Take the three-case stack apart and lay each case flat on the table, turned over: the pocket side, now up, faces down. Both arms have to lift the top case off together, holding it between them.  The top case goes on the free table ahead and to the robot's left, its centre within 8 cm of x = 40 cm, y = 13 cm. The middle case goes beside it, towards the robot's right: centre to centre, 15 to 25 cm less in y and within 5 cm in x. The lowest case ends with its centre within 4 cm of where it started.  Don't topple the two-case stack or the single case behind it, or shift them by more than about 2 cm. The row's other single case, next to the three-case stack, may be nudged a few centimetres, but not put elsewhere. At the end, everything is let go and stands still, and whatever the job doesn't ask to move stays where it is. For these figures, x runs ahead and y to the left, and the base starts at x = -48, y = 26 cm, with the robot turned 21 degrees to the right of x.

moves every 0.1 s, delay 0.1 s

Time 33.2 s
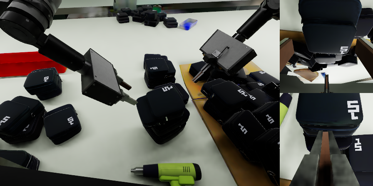C547 R550584345445581482469500595000e656545310 L493583327560578519470500595062e368515336 E506547

R495505500 L501509502501499497500
R495506500 L501509502501500497500e497513506
R494508500500499499500 L501512502501500497500e497517508
R493509499500499498500 L501514501501500497500
R493509500 L501514502501500496500
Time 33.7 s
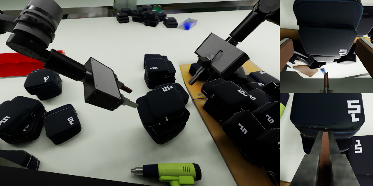C547 R547587345446583483469499595000e654545311 L494588328564574521469500595062e367520338 E506547

R495506500 L500510502
R497508500500500499500 L500510501500500499500
R496511500 L501513501501500498500e500519508
R496512499500500499500 L501515501e500524509
R496512499 L501514500500500498500
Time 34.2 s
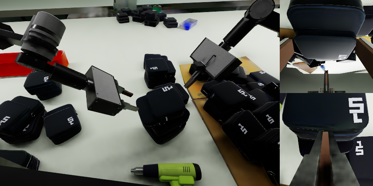C547 R545592345448584483468499595000e652547313 L494595329567570522469500595062e366527341 E506547

R497508500 L501510500
R499509500 L500511500
R499512500500500499500 L500513500e501519506
R500514499 L500514500e500523507
R500514499 L501514499500500499500
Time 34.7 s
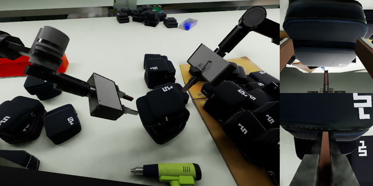C547 R544598345449584483468500595000e651549313 L495601329568569523469500595062e367535344 E506547

R500510500 L500510499
R500509500 L500510499
R500511500 L500511500
R500511500 L500511500e500520504
R500510500 L500510500e499523504
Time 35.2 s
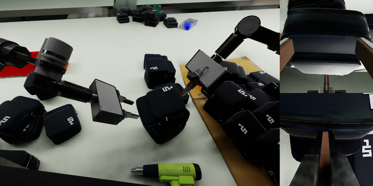C547 R544604345449584483468500595000e652552313 L495607329569569523469500595062e367541346 E506547

R500509500 L500509499
R500508499 L500508500
R500506499 L500506500
R500505500 L500506500e499515502
R500505500 L500506500e499517502
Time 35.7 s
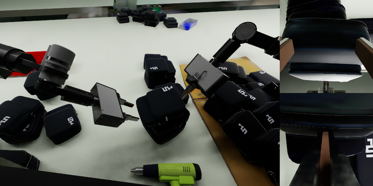C547 R544608345449584483468500595000e652554313 L495611329569569523469500595062e367549347 E506547

R500506500 L500505499
R500505500 L500505499
R500504500 L500505500
R500504500 L500504500
R500504500 L500503500e499515501
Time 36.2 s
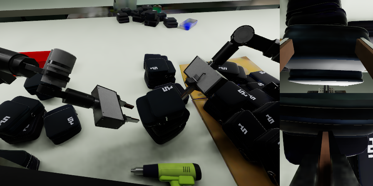C547 R544610345449584483468500595000e652556314 L495614329569569523469500595062e367555348 E506547

R499502499 L501502500e500516501
R498502499 L503501500
R498502499 L503501501
R498501499 L502501501
Le500512500
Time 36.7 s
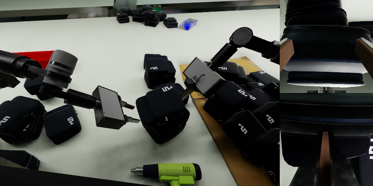C547 R543611345449584483468500595000e652556314 L495614329569569523469500595062e368559348 E506547

R498501499 L501501500e501514500
R498501499 L503501500
R498500499 L503500501
hold
R499501500 L501500500e501510500
